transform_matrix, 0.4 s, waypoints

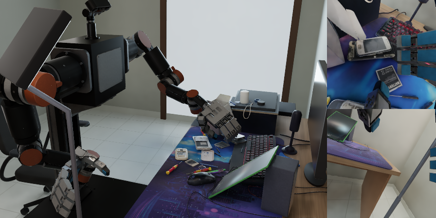R 277 -485 104, 93 0 -36, 12 94 31, 141, tips -102 -34 149, -164 -200 127, -135 -219 125, -105 -237 123. L 608 176 43, 26 46 -85, 95 -28 14, 34, tips -100 65 136, -97 112 133, -70 127 131, -41 137 124. Camera 847 -1352 754, -32 88 -34, 94 34 0
right matrix: -0.336 0.119 0.934 0.277 0.331 0.944 -0.001 -0.485 -0.882 0.309 -0.357 0.104; gripper: 0.141; thumb: -0.102 -0.034 0.149; index: -0.164 -0.200 0.127; middle: -0.135 -0.219 0.125; ring: -0.105 -0.237 0.123
left matrix: 0.174 0.949 0.261 0.608 0.844 -0.281 0.458 0.176 0.508 0.141 -0.850 0.043; gripper: 0.034; thumb: -0.100 0.065 0.136; index: -0.097 0.112 0.133; middle: -0.070 0.127 0.131; ring: -0.041 0.137 0.124

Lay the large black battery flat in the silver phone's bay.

right index: -0.164 -0.201 0.127
left matrix: 0.169 0.948 0.270 0.609 0.845 -0.280 0.456 0.179 0.508 0.151 -0.848 0.042; gripper: 0.052; thumb: -0.100 0.063 0.137; index: -0.102 0.119 0.137; middle: -0.075 0.135 0.135; ring: -0.045 0.144 0.128
